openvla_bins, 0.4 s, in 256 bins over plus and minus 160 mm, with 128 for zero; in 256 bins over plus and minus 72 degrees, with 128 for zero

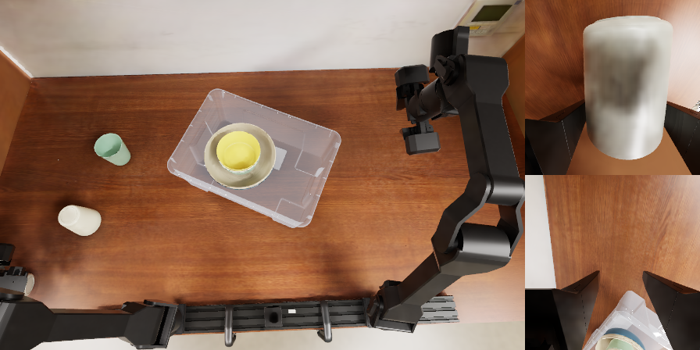R 330 -132 674, 4 8 100, 11 99 -9, 50. L -658 271 702, -40 31 86, -4 93 -36, 74. Camera 794, 0 -36 -93

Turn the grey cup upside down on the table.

128 128 128 128 128 128 146 134 130 130 129 116 133 253
